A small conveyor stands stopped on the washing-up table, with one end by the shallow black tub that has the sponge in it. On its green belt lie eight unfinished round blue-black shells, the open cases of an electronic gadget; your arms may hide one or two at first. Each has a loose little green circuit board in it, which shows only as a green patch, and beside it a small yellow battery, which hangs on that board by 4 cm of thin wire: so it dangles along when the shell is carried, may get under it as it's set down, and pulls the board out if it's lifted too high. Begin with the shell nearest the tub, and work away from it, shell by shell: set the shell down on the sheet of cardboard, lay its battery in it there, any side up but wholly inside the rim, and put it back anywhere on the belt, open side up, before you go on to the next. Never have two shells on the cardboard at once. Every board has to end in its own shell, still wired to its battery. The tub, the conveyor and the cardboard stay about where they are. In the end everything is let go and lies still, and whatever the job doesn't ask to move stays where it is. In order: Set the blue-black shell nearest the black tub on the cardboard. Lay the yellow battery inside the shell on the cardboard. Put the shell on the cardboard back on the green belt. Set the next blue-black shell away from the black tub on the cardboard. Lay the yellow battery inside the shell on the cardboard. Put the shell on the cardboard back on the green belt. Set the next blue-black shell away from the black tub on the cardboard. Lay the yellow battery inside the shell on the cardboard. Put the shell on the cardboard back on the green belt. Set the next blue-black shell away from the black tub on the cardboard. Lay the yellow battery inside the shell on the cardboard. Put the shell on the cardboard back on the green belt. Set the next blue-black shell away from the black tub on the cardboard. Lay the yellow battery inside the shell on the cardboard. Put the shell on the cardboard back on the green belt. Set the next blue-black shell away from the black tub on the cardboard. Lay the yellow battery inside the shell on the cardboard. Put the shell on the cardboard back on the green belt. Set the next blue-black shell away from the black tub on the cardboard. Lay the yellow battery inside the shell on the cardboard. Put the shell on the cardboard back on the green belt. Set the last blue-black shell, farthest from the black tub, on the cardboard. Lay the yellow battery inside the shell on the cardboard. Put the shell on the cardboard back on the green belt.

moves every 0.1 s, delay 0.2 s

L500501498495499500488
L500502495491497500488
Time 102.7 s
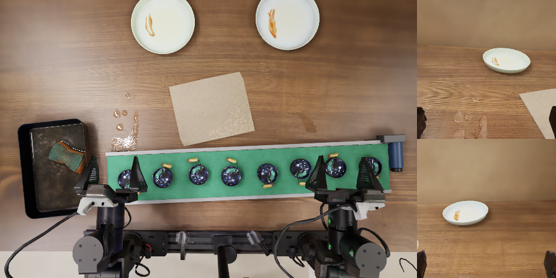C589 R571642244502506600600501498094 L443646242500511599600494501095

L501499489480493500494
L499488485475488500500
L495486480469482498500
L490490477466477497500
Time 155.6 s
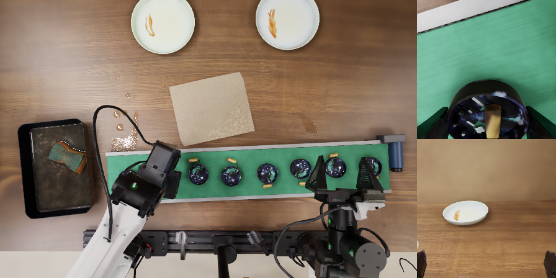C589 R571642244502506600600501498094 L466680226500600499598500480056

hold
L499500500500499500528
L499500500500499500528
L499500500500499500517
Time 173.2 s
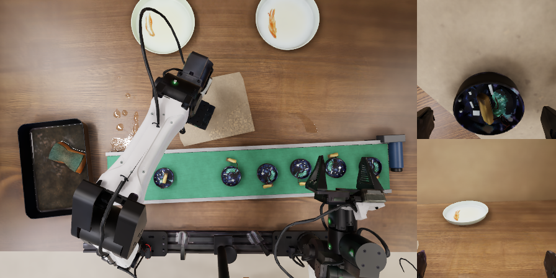C589 R571642244502506600600501498094 L483682272500600500592500462082

L499509498
L499508498
L499508498
L499508499
L499508499
L499507499
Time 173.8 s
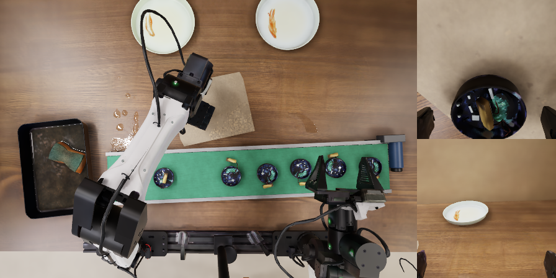C589 R571642244502506600600501498094 L483683272500600500592500462082

L499504499
hold
hold
hold
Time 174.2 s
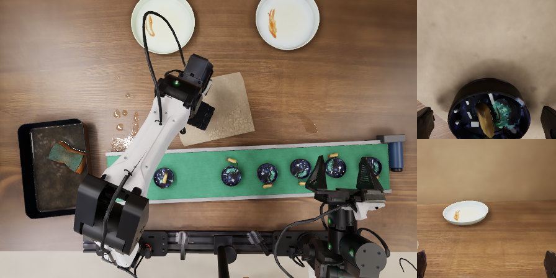C589 R571642244502506600600501498094 L483685272500600499592500461082

L500500500500500500465
L500500500500499500465
L500500500500499500483
L500500500500499499492
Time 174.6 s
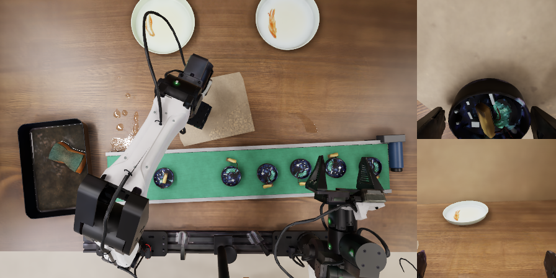C589 R571642244502506600600501498094 L483685272500600499592500461060

L500500500500499500492
L500500500500500500492
L505480502503500498490
L510460504507501497490
L512450494506502497490
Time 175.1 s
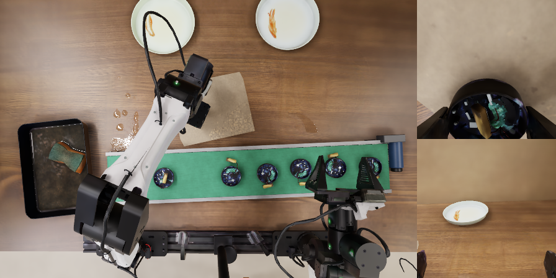C589 R571642244502506600600501498094 L483685272500600499592500461056

L515440487507502497490
L517444476507502496490
L517456465506501497490
L516473451504500497490
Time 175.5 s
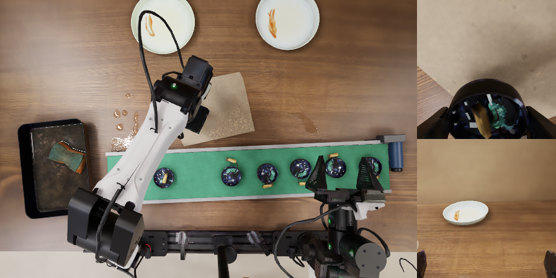C589 R571642244502506600600501498094 L483677267499600498592500460056

L517484443503499498490
L519489435503498497490
L520490431504498497490
L516494439503497497490
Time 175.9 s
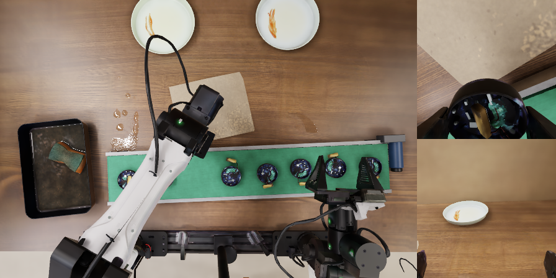C589 R571642244502506600600501498094 L487672251499600499591500458056

L514499450503496497490
L509513469501495498490
L506524479499496500490
L501520492500495500490
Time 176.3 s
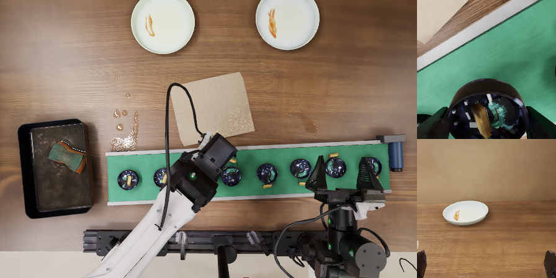C589 R571642244502506600600501498094 L491674231500600499590500457056

L498514497499496500490
L499506499500497500490
hold
hold
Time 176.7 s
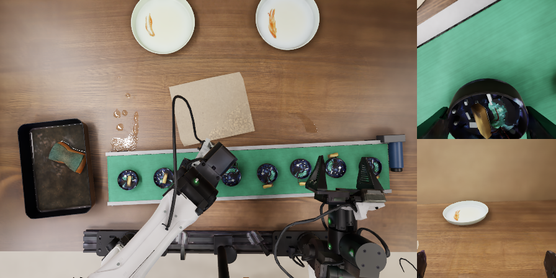C589 R571642244502506600600501498094 L491680228499600499592500461056

hold
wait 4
R497501499498497500489 L501500499500499500528
R495501499497494500489 L501500499500499500528
R487502497493486499494 L505484503502499498517
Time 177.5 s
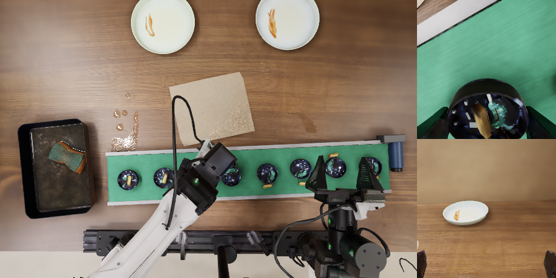C589 R571642244502506600600501498092 L491680228499600499592500461060

R480500496490478499500 L509468508505500495500
R466499493485466496500 L508451509505500495500
R454498490483455494500 L509437510507500493500
R442498487482445490500 L500439512507496493500
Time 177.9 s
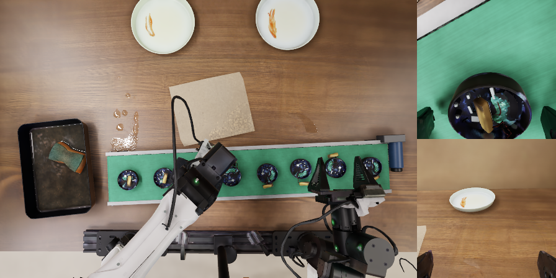C589 R570645243493518598600503507083 L490678227498600497593501462082

R437497484485439486500 L489447512506492494500
R437494484491437481500 L468467509503488497500
R439493486497436478500 L454481507501486499500
R444496488501437475500 L439486508501486499500
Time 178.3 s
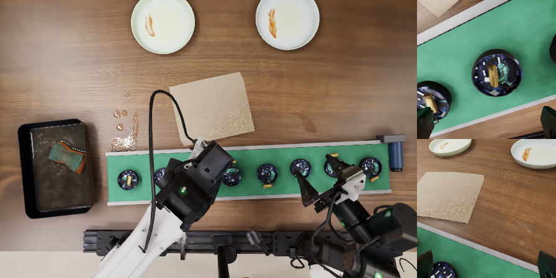C589 R555651238450550570585513552083 L486664229499600499595500468082

R449501490503439474500 L428489508501488500500
R454506491506441471500 L423482516504488499500
R457510492507443470500 L423475522507488498500
R462513494511444470500 L421480521505487499500
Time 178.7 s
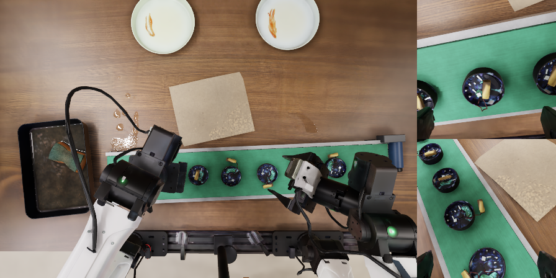C589 R533652232432573511527511596083 L462660235500600499600500494082

R467515496513445470500 L422482522503487500500
R475518498517445471500 L431485519502489500500
R480520500519445472500 L439488517502490500500
R487521503521447475500 L458492510501490500500
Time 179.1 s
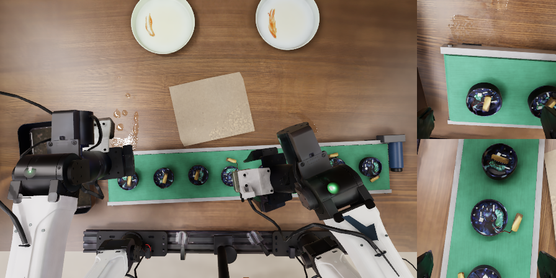C589 R519656228456588484476505597083 L437658240500600500599500516082

R491522504522450478500 L472497505501488500500
R498522506521457482500 L487497503501493500500
R501521507519463486500 L494494503501496500500
R504517508514473490500 L497493504
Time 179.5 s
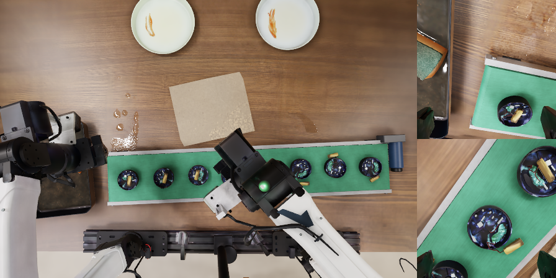C589 R513663226488598486429501571083 L423658242501600498595500530082

R508516502508480490500 L497493504
R509513499504488492500 L497492504
R507511498501492494500 L497492504
R506509497500495496500 L498492505
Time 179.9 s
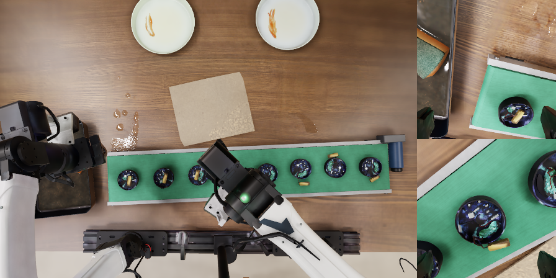C589 R512666229497600500413498550083 L423659242501600498595500532082

R504508496499496497500 L499494503
R504508496499497497500 L500497501
R504507496499498497500
R503506496499498497500
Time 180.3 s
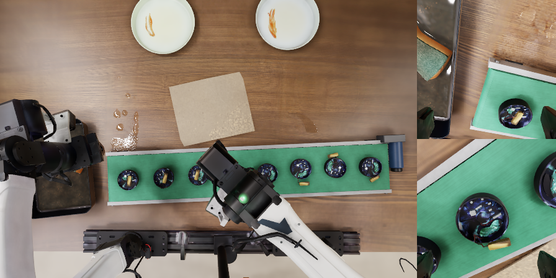C589 R513667229499600501412499547083 L422657243501600499595500532082

R501504497
R501502499
hold
hold
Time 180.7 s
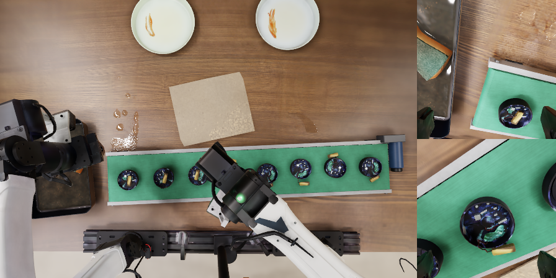C589 R513668228501600500411501545083 L422657243501600499595500532082

hold
R500507499500501500500
R499514499500502500500
R499524498499504500500
R498529497499505500500
R499524496499502499500
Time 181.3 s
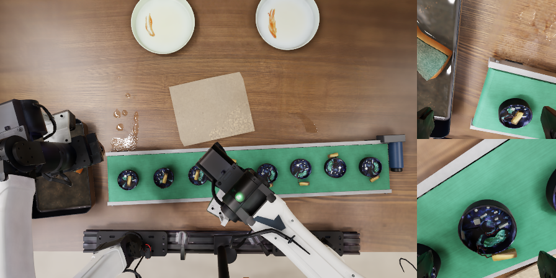C589 R513672228501600501411501545083 L422657243501600499595500532082

R499516496499499499500
R499507498
R499502500
hold
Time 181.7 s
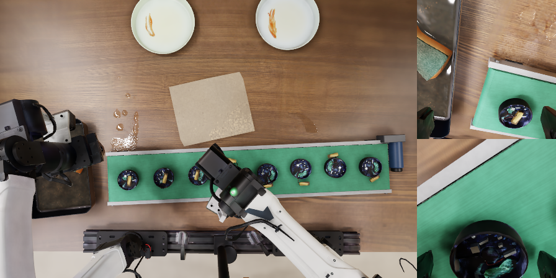C589 R513679227502600500411502545083 L422657243501600499595500532082

hold
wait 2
R498500500500500501464
R499500500500500501464
R499500500500500500483
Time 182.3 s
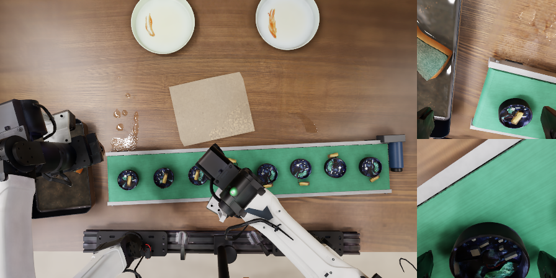C589 R513680227502600500411502545065 L422657243501600499595500532082

R500500500500500500492
R500500500500500500492
R500500500500500500492
R496483503502500502490
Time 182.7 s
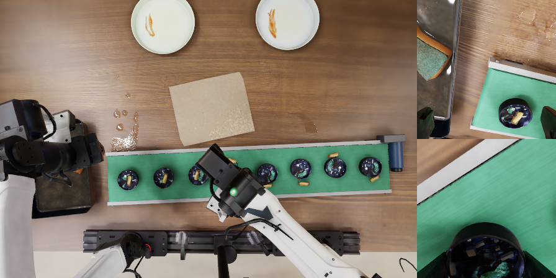C589 R513680227502600500411502545056 L422657243501600499595500532082

R493467506504500505490
R492454509505503506490
R490444514506505507490
R491452523504521505490
R492465531502537502490
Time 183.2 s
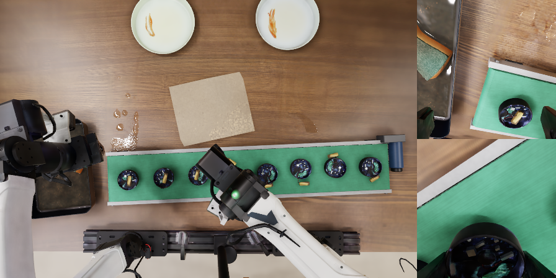C589 R513674227503600499411503545056 L422657243500600500595500532082

R487478547502555502490
R484490559501567501490
R481496569501574501490
R480497574502577502490
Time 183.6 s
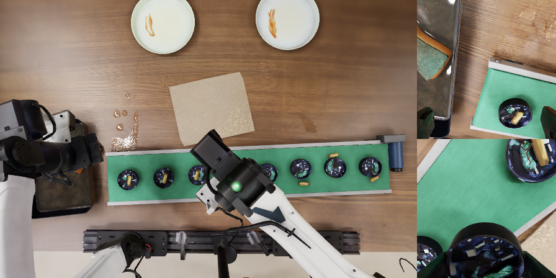C589 R509664238502600500436501577056 L422657243500600500595500532082

R482503565503578502490
R486508553502579502490
R479514535501567502490
R469518526502556502490
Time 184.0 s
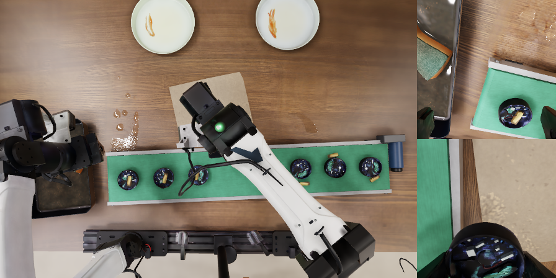C589 R503667257502600499495501600056 L422657243500600500595500532082

R465519523502537502490
R463519521501523501490
R465518519501513502490
R469518518502508502490
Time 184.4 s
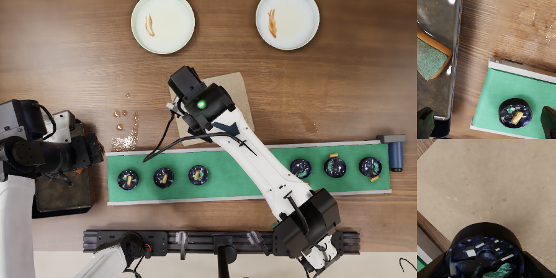C589 R495675265502600498543501590056 L422657243500600500595500532082

R481517511501501501490
R490516505501496501490
R495507503501496501490
R497502502501497501490
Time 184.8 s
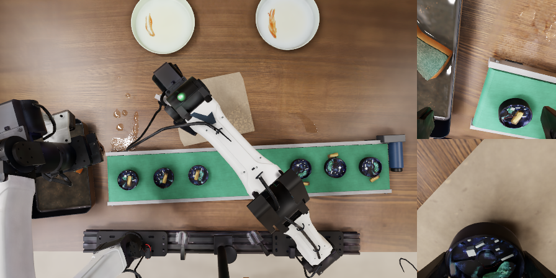C589 R487684269502600498548501588056 L422657243500600500595500532082

hold
hold
R499501501500499500523
R499501501500500500523
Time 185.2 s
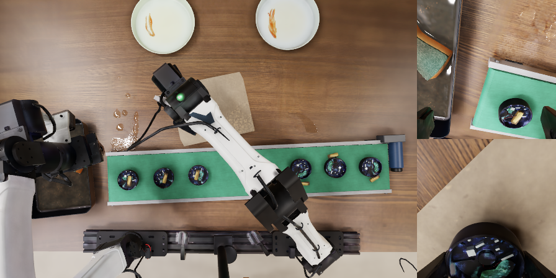C589 R486684270502600498545501589056 L422657243500600500595500532082

R499501501500500500514
hold
hold
R498499501
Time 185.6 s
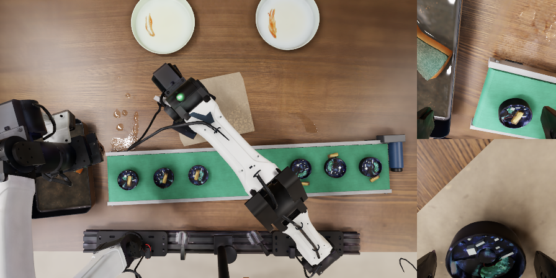C589 R486685270502600498545501589078 L422657243500600500595500532082

R497485503
R496472504502500502500
R503448507505502505500
R511431507507503506500
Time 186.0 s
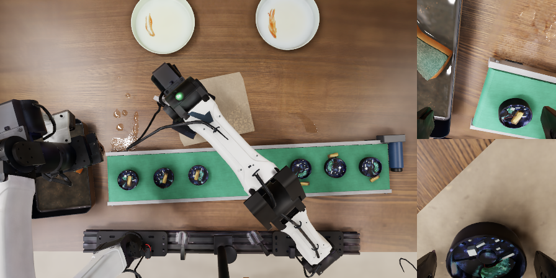C589 R486684270502600498545501589078 L422657243500600500595500532082

R526440500506504506464
R534451496508504507464
R531485489502503502483
R521517485496501497500
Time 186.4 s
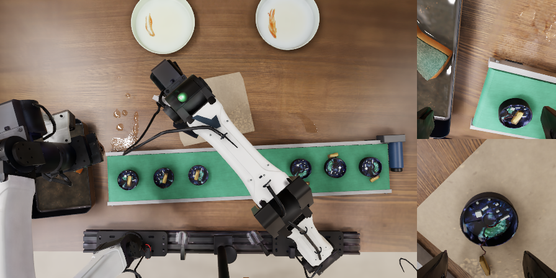C589 R489672268501600500545500589051 L422657243500600500595500532082

R510523489496500497500
R508513494497500498500
R505504497
R505502499
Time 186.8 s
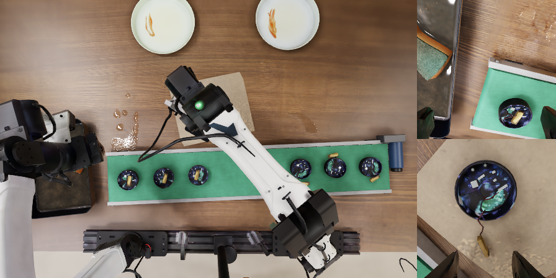C589 R495674265501600499547500588042 L422657243500600500595500532082

R505502499
R505502499
R504501499
R503500500
hold
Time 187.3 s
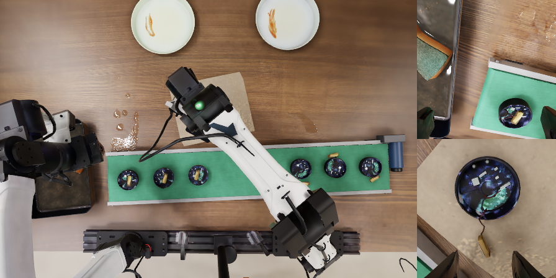C589 R495674264502600498546501589042 L422657243500600500595500532082

hold
hold
R500498501
R500498501
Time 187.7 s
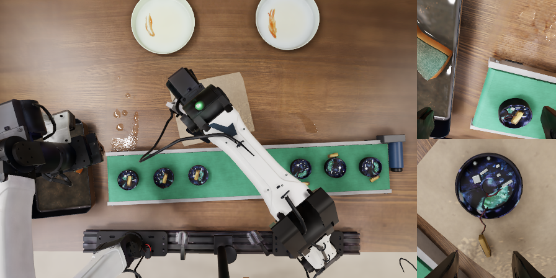C589 R496675264502600498546501589042 L422657243500600500595500532082

R500498501
R500498501
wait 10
R509492502503491502491
R518486503506481503491
R521499499505475502495
R517513496503473501500
R508532487498478497500
R502543481493484494500
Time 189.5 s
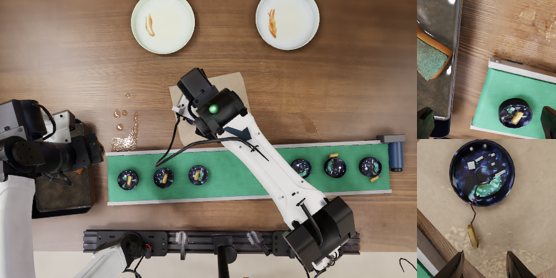C589 R500674265498600503533497594033 L422657243500600500595500532082

R499532486495491496500
R499525489495495496500
R500518489496496496500
R498514491497497497500
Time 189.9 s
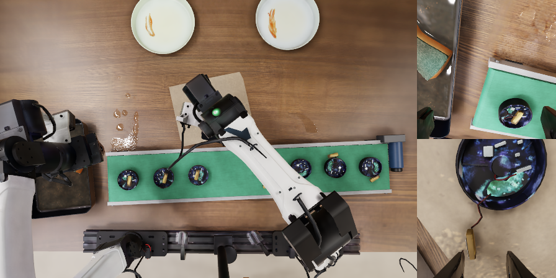C589 R502681264499600502520498598033 L422657243500600500595500532082

R498514491497497497500
R498514490497497497500
R499512491497498498500
R500508494
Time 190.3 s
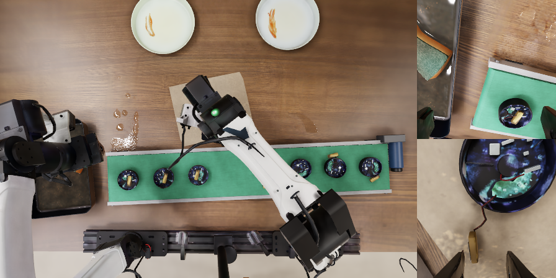C589 R501683263500600501518499598033 L422657243500600500595500532082

R500503498
hold
hold
hold
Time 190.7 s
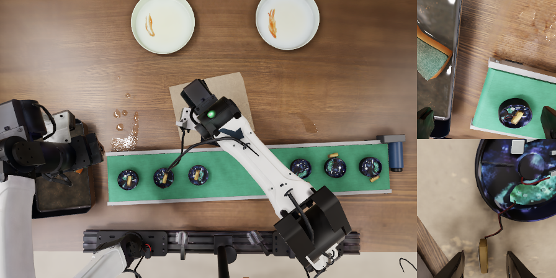C589 R501685261502600499517501599033 L422657243500600500595500532082

R500501500500500500472
R500501500500500500472
R500500500500500500490
hold
hold
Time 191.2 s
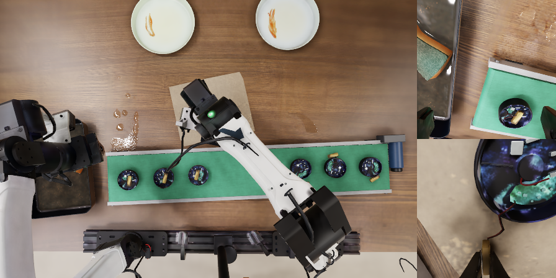C589 R501685261502600499517501599007 L422657243500600500595500532082

hold
R497483503502500501500
R495466507504500503500
R492463509504491503500
R487462513505481504500
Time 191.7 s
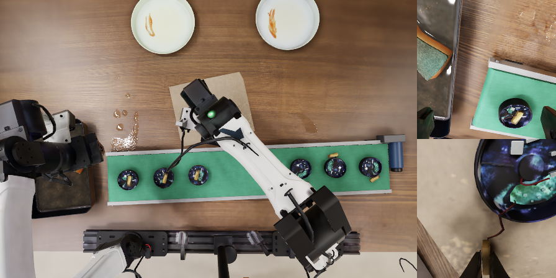C589 R502685261502600498517502599007 L422657243500600500595500532082

R482472515504464504500
R478484516503449503500
R474493518502439501500
R474498517501434500500
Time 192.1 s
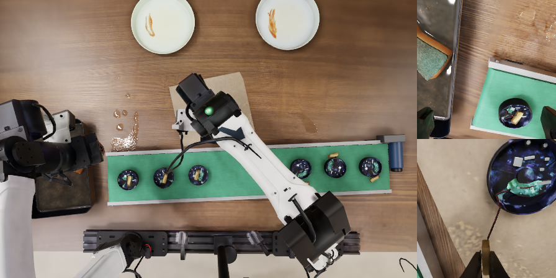C589 R498677264501600500490500599007 L422657243500600500595500532082

R472495518502433501500
R472491519503432502500
R477494517503445503500
R482499514503458502500
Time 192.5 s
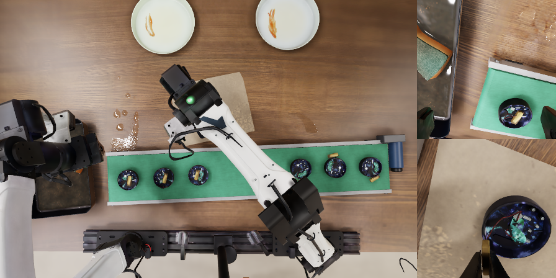C589 R491679267503600498438503579007 L422657243500600500595500532082

R492506507501475501500
R497511503501486500500
R499506502501493500500
R501503499500497500500
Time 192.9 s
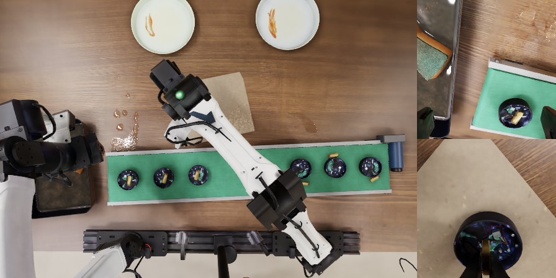C589 R486681270501600500412501548007 L422657243500600500595500532082

hold
hold
R501497500
R501497500
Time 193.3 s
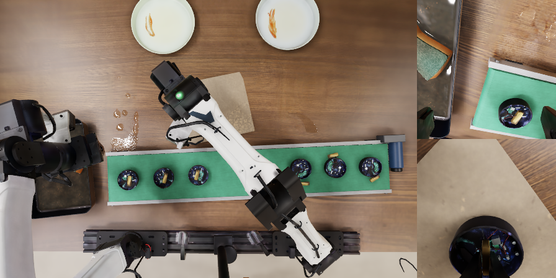C589 R486683270501600500411501545007 L422657243500600500595500532082

R501498500
R501498500
R500497500
R501497500
R500497500
R500498500
R500498500
R500498500
R500498500
R500498500
R500498500
R500498501
R500498501
R499498501
R499498501
R499498501
R499498501
R499498501
R499498501
R499498501500500500512
R499498501500500500512
R499498502501500500507
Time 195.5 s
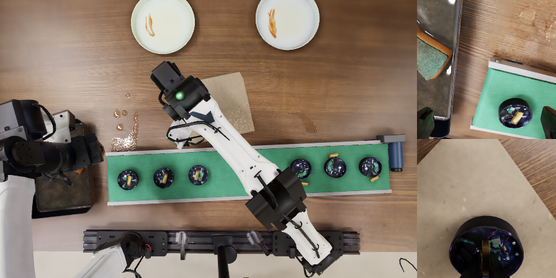C589 R486683270501600500410501544009 L422657243500600500595500532082

R498498503
R498498502
R498499502
R498491501500500501500
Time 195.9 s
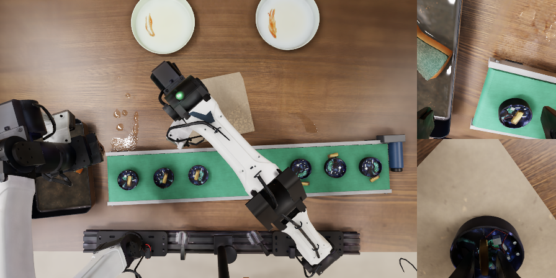C589 R486682270501600500410501544018 L422657243500600500595500532082

R498483502501500501500
R497482502501500501505
R498486501501500501505
R499492500500500500540
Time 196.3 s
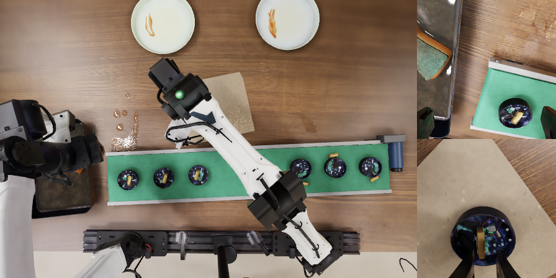C589 R486678271500600501410500544019 L422657243500600500595500532082

R500494498500500500540
R499499499501500501540
R500505497500501501523
R501508496500501500511
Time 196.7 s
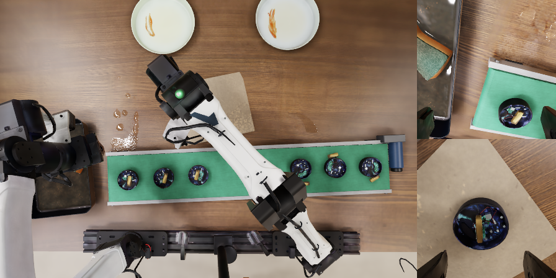C589 R485674271499600502410499544066 L422657243500600500595500532082

R502508496
R501508497
R501510496
R503516494498500499500
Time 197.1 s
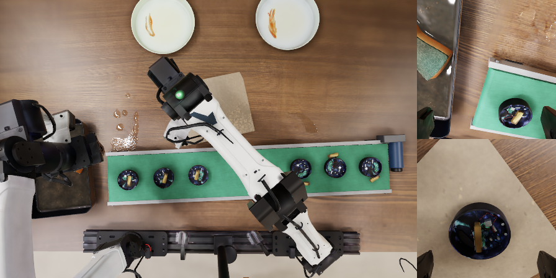C589 R485678271499600502410499545083 L422657243500600500595500532082

R505521493497499497500
R504516493497499498500
R503512494498499498500
R503511494497500498500
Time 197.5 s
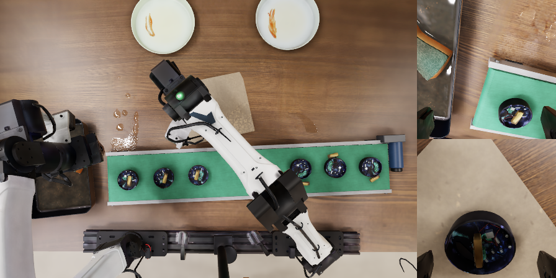C589 R485682271500600502410499545083 L422657243500600500595500532082

R503509495498499498500
R503509495
R503509495
R502508496
